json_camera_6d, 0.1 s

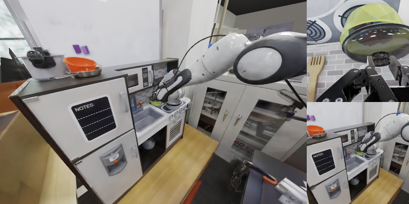R 22 -60 864, -35 32 88, -85 29 -45, 31. Camera 459, -4 -87 -48
{"arm": {"position": [0.022, -0.060, 0.864], "rotation": [0.398, 0.902, -0.168, -0.847, 0.290, -0.446], "gripper": 0.031}}

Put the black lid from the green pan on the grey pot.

{"arm": {"position": [0.054, -0.078, 0.827], "rotation": [0.386, 0.903, -0.190, -0.857, 0.274, -0.436], "gripper": 0.000}}
